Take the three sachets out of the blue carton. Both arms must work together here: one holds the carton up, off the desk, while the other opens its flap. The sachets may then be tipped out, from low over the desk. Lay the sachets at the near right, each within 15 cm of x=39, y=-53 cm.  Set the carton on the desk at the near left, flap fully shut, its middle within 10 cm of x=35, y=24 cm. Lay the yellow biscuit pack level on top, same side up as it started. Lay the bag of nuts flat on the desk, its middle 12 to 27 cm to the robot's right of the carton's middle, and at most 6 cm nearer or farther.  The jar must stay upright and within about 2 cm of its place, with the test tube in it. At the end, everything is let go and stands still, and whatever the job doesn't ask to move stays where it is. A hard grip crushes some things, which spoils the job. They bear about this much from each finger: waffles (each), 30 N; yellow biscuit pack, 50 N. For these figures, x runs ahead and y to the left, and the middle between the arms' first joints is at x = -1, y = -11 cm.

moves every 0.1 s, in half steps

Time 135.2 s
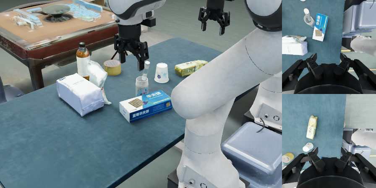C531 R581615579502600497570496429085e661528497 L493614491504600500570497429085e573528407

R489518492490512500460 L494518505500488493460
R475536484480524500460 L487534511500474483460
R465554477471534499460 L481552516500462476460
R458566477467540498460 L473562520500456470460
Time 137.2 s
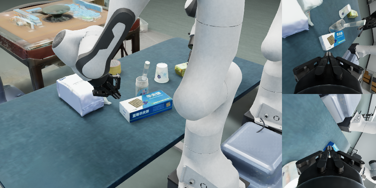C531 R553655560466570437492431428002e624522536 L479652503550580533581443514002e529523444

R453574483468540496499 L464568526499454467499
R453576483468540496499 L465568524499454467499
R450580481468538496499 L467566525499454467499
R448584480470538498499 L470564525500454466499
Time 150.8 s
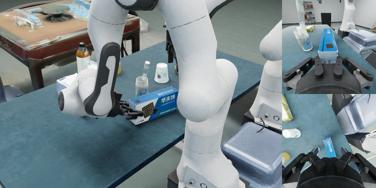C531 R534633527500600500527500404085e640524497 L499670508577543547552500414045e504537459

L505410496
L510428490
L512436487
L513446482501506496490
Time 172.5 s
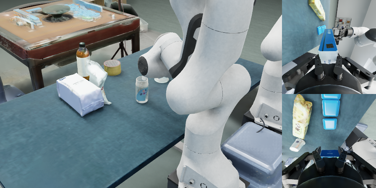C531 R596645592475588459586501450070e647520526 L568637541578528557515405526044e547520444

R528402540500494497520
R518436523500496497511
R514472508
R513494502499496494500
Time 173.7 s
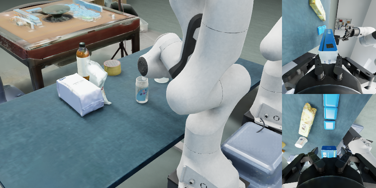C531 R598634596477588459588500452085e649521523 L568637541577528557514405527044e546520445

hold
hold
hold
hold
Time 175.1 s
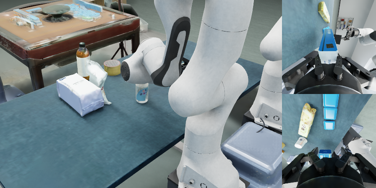C531 R599635596478588459588500452085e649521523 L553640531578530555517406529044e542521444

L444504454504504498490
L443506453504506498490
L433508446504506498490
L445506460504506498490
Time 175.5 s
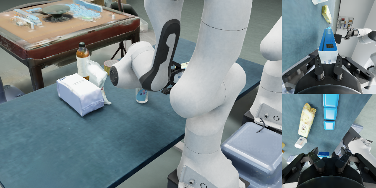C531 R599635596478588459588500452085e649521523 L543642523578531554517406529044e539521444

L441506459504506498490
L437508457504508498490
L428508450504508498490
L442506460504506498490
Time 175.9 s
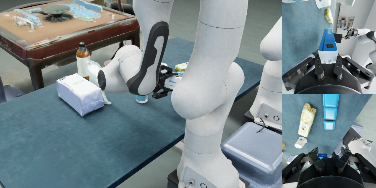C531 R599635596478588459588500452085e649521523 L534643517579531553518406529044e534522444

L441508459504506498490
L439508455504508498490
L429510448504508498490
L441508459504506498490
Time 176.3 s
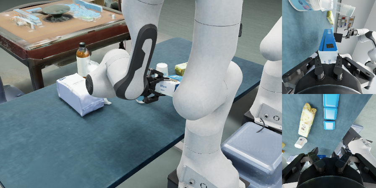C531 R599635596478588459588500452085e649521523 L525645510580531552518406529044e529523445

L437508457504506498490
L435510453502508497490
L428510445502508497490
L442508458504508498490
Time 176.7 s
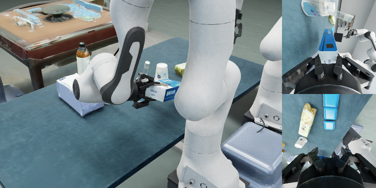C531 R599634596478588459588500452085e649521523 L516646504580531551518406529044e523525447

L439510455504508498490
L435510453503508500490
L427510444501508498490
L441508455502508497490
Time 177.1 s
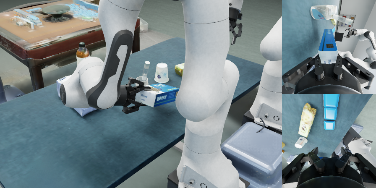C531 R599634596478588459588500452085e649521523 L507648498581532549519406529044e518527448

L438508452502508497490
L435510450504508498490
L425512443503508500490
L440508454503508500490
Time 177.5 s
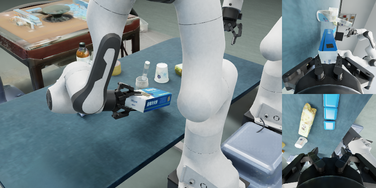C531 R599634596478588459588500452085e649521523 L498649491581532548520406529044e512530449

L437508451501508498490
L433510449502508497490
L425510443501510498490
L440508454501508498490
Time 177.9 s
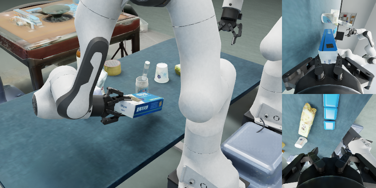C531 R599635596478588459588500452085e649521523 L489651485582533547520407529044e506534449

L437510451501508498490
L433510449502510497490
L424510442501510498490
L438508452501508498490
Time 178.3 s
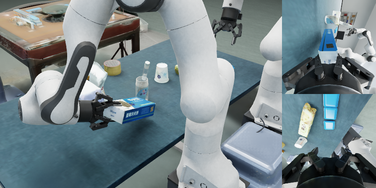C531 R599635596478588459588500452085e649521523 L479653478583533546521407529044e499538449

L435508450501508498490
L432508448501510498490
L422510441501510498490
L437508451501510498490
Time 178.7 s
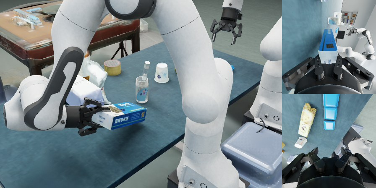C531 R599635596478588459588500452085e649521523 L470654472583533545522407529044e493543449

L434510447501508498490
L431512445501510498490
L424512442501510498490
L439530455501510498490
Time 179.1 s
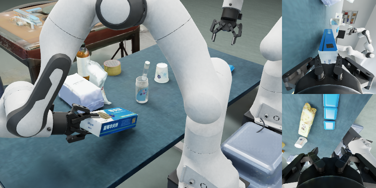C531 R599635596478588459588500452085e649521523 L461656465584533544522407529044e487549447

L460548471501508498490
L479540485501508498540
L490526493501508496540
L492508497501508498540
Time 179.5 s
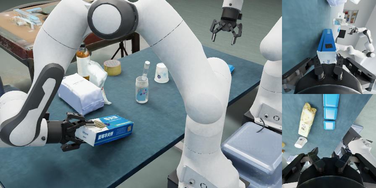C531 R599635596478588459588500452085e649521523 L458662463584533543521407529052e482555447

L491496499502506501534
L492490497502506501525
L494488495502506501517
L496492495500504500509
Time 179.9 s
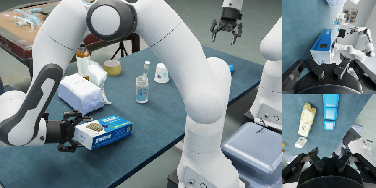C531 R598635596477588459588500452085e649521523 L458663463585532542522406528085e482556448

L499496494
L501500496
L502502497
hold
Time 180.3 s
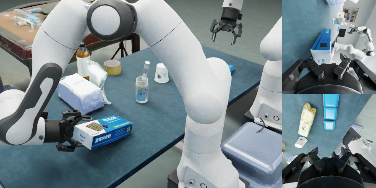C531 R598635596477588459588500452085e649521523 L457662463585532541522406528085e482556448

hold
hold
hold
L500516497
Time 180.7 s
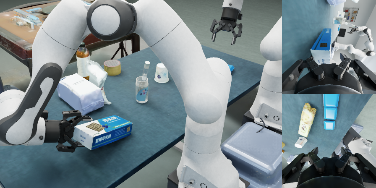C531 R598635596477588459588500452085e649521523 L457662462585532541522407528085e482557448

L496530495
L495544494
L490556493
L479552482
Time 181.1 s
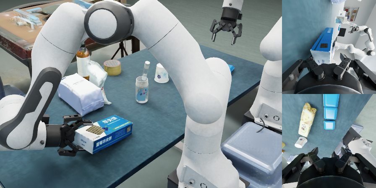C531 R598635596477588459588500452085e649521523 L458666462586531540521406528085e480559449

L466546472
L452530457
L443516446
L446472446
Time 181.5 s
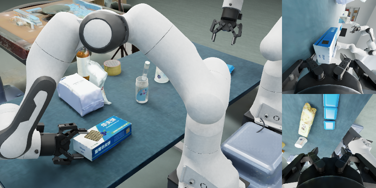C531 R598635596477588459588500452085e649521523 L453671456586532540522407528085e477565446

L450434449
L458398462
L466374472
L479392515496498512500
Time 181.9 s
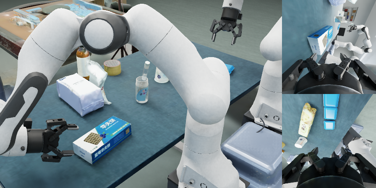C531 R598635596477588459588500452085e649521523 L447659449586532540522406527085e477563443

L492418551490496520500
L504442580485496524500
L515460598482494529500
L519468606480492530500
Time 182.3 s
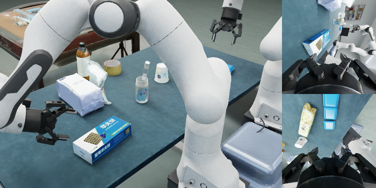C531 R598635596477588459588500452085e649521523 L445650458583543536533411531085e484553446

L523468604482490531500
L522466603485486531500
L520464601486484532500
L520464599486482532500
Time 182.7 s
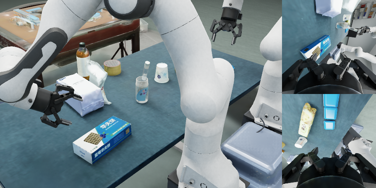C531 R598635596477588459588500452085e649521523 L446647472576558530546420538085e495543451

L520462599486482532500
L520462601488482533500
L520464601489484532500
L522464603489484532500
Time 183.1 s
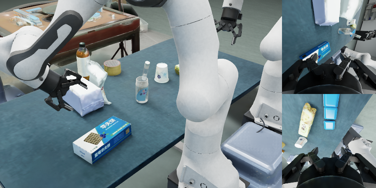C531 R598635596477588459588500452085e649521523 L447643484566570527556429544085e505535453

L521464600488484531500
L521466594488486531500
L520466591486486529500
L520466589485488531500
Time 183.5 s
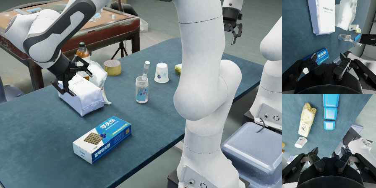C531 R598635596477588459588500452085e649521523 L448638502554581524565442550085e514530453

L518466585485488531500
L518466585484488533500
L516466583485488534500
L514466582486488532500
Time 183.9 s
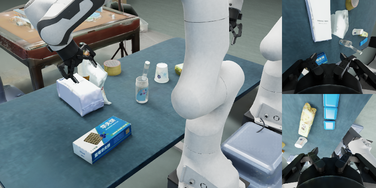C531 R598635596477588459588500452085e649521523 L449634514542589518571455554085e520527453

L515466585486488532500
L513464584486488532500
L510464584486488532500
L508462587486488532500
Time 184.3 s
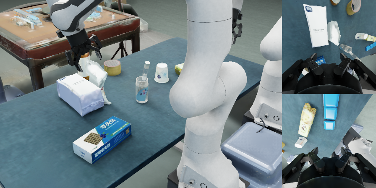C531 R598635596477588459588500452085e649521523 L452630528527596510576472558085e525526455

L504460590488488533500
L502462586490488530500
L499470566494488522500
L496476556496490519500
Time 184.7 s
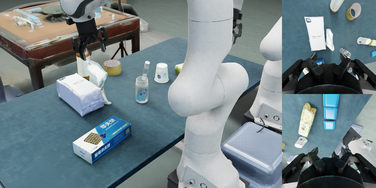C531 R598635596477588459588500452085e649521523 L454625539514599504578486560085e527526457

L491482550496490519500
L489484549497490518500
L492486549498490516500
L494486545498490513500
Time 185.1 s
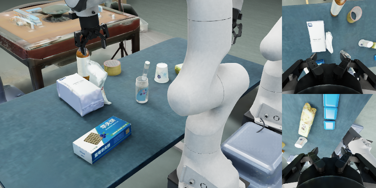C531 R598635596477588459588500452085e649521523 L453623544507600501579493561085e528527459

L493488540499490512500
L494490535500492510500
L495490531500492510500
L495488531500492510500
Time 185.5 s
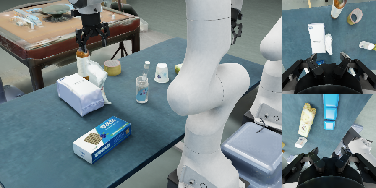C531 R598635596477588459588500452085e649521523 L453622548504600499579498562085e528527461

L498488530500492510500
L498488526502492507500
L497492520504492505500
L497492515504492505500
